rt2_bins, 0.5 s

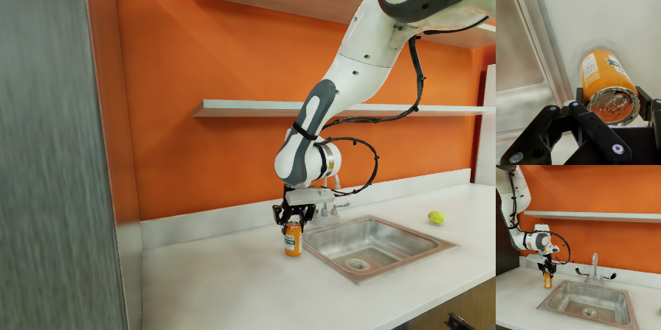R 600 28 195, 19 -3 -98, 18 98 0, 58. Camera -45 454 522, 91 -39 -13, -40 -92 -4

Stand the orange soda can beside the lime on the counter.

0 125 122 146 128 129 123 205
